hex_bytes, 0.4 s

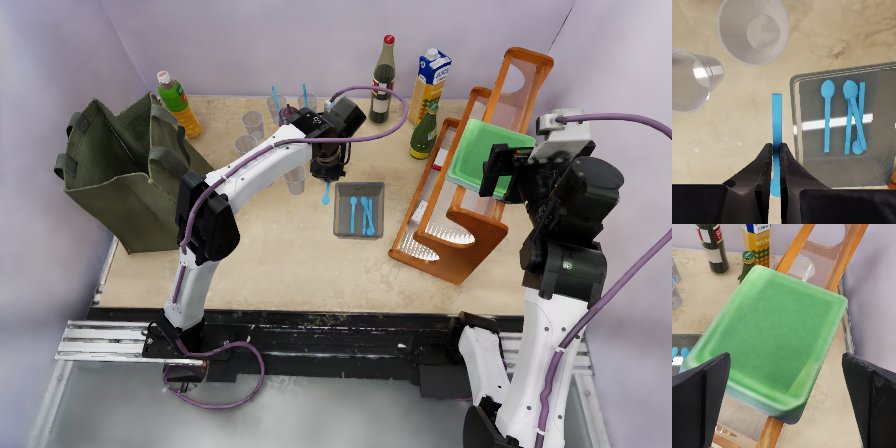R 311 522 391, 5 24 97, 100 -9 -3, 90. L -18 751 525, 4 89 46, 99 2 -13, 5. Camera 890, 0 89 46, 100 0 0

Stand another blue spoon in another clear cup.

800800800800800800000A025697728139947F0FFF
